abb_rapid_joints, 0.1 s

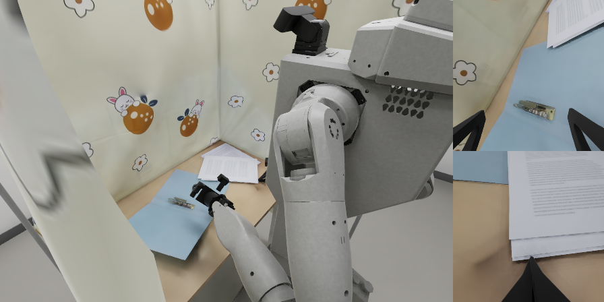R joints 48 -3 -4 120 9 -13 26, 286 -185 16, 76 35 -55, 41 -91 -1, 0. L joints -33 36 -15 -127 -30 14 9, 388 149 134, 83 -40 -38, -54 -46 -71, 89. Camera -117 661 830, 49 -66 -56, -80 -60 0
T_ROB_R: MoveAbsJ [48.1,-3.3,-4.3,120.4,8.6,-12.8,25.7], vmax, fine, tool0;
T_ROB_R: g_MoveTo 0.0;
T_ROB_L: MoveAbsJ [-32.6,35.9,-14.8,-127.0,-29.9,14.3,8.8], vmax, fine, tool0;
T_ROB_L: g_MoveTo 89.4;

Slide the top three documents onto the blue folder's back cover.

T_ROB_R: MoveAbsJ [47.5,-4.2,-3.0,120.3,8.7,-13.5,25.0], vmax, fine, tool0;
